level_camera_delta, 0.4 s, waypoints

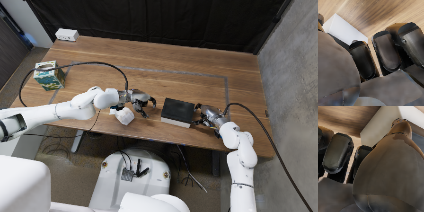R 188 804 398, -41 91 11, -26 0 -97, 58, tips -26 -134 242, -25 -204 243, -3 -143 149, 20 -139 146, 38 -146 136. L -48 781 418, 36 89 -29, 39 14 91, 58, tips -26 129 243, -27 198 243, -4 148 150, 15 150 144, 34 154 132. Camera 876, 0 87 50, 100 0 0

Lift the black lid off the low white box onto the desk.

R507498514500504500502t500500500 L544519511500504499502t500500500
